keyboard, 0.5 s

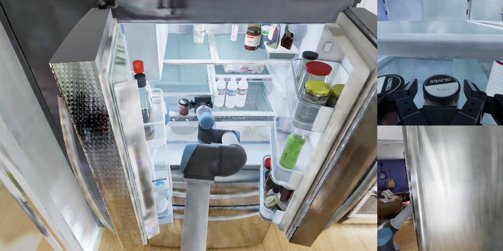R 64 819 1216, -10 22 97, 99 0 11, 73. Camera 1106, 0 64 77, 100 0 0

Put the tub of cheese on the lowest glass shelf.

> d4 r8 s52
